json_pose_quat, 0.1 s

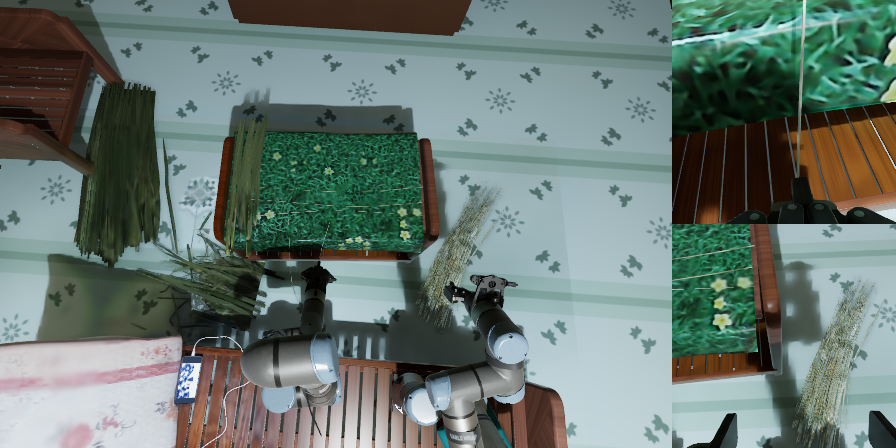R 373 -310 439, 50 -2 -86, -3 -100 0, 88. L 458 152 97, 77 2 -64, -6 -99 -9, 1. Camera 232 66 1497, 27 2 -96, 8 -100 0
{"right": {"position": [0.373, -0.310, 0.439], "rotation": [0.006, 0.965, -0.016, 0.260], "gripper": 0.088}, "left": {"position": [0.458, 0.152, 0.097], "rotation": [0.030, -0.903, 0.045, -0.426], "gripper": 0.001}}

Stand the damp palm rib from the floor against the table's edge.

{"left": {"position": [0.468, 0.169, 0.080], "rotation": [0.024, -0.904, 0.007, -0.426], "gripper": 0.000}}
